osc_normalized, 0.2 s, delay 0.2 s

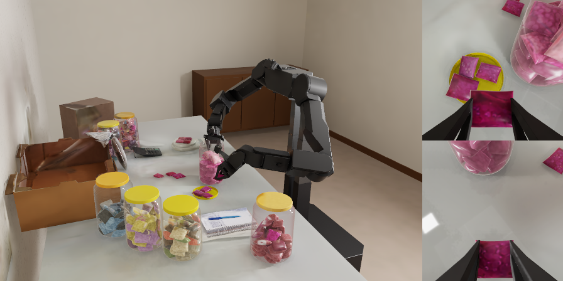R 350 -105 66, 28 54 -79, 88 -47 0, 35. L 430 207 86, 45 -47 -76, -73 -68 -2, 43. Camera 981 1630 809, -32 -88 -34, -94 34 0

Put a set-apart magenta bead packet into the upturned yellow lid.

[-0.121, 0.289, -0.031, -0.055, 0.023, 0.042, 0.51, 0.020, -0.006, -0.088, -0.002, 0.002, 0.000, 0.34]
